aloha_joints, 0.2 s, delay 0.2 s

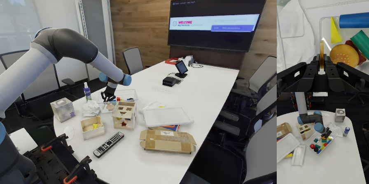R joints -171 -31 72 -115 -71 -41, 646 324 70, -32 28 -91, 67 -61 -43, 8. Camera 65 -487 651, 70 55 -46, 62 -79 -1
[-2.979, -0.535, 1.254, -2.000, -1.237, -0.722, 0.09]

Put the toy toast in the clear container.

[-2.979, -0.535, 1.256, -2.000, -1.237, -0.722, 0.45]
